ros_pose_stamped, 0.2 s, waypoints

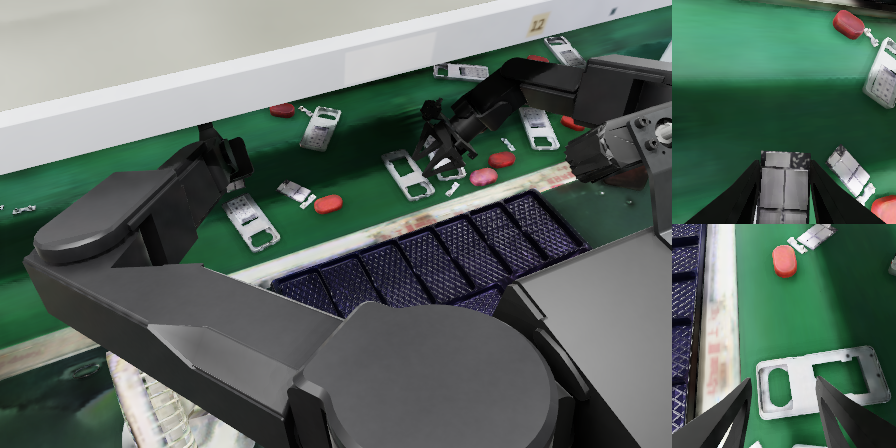R 535 -147 72, 5 71 -70, 99 -12 -4, 49. L 646 206 95, 62 -27 -74, -14 -96 23, 37. Camera -59 288 747, 59 -25 -77, -39 -92 0
right_pose: {position: {x: 0.5349, y: -0.1467, z: 0.0720}, orientation: {x: -0.695, y: -0.607, z: -0.274, w: 0.271}}
right_gripper: {position: 0.0493}
left_pose: {position: {x: 0.6460, y: 0.2062, z: 0.0952}, orientation: {x: 0.932, y: -0.025, z: 0.337, w: 0.134}}
left_gripper: {position: 0.0372}

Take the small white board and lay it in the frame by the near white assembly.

right_pose: {position: {x: 0.5286, y: -0.1525, z: 0.0792}, orientation: {x: -0.692, y: -0.559, z: -0.324, w: 0.321}}
right_gripper: {position: 0.0507}
left_pose: {position: {x: 0.6429, y: 0.1697, z: 0.1217}, orientation: {x: 0.915, y: -0.049, z: 0.352, w: 0.191}}
left_gripper: {position: 0.0328}
